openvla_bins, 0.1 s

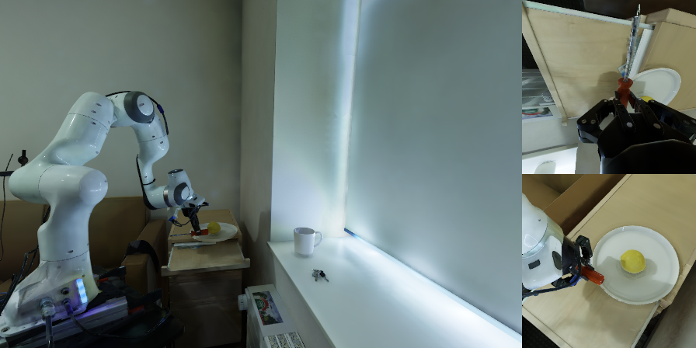R -314 289 1298, 20 88 43, -32 -36 88, 28. Camera 562, 0 -99 -13

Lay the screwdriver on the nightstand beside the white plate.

115 124 140 125 115 124 1
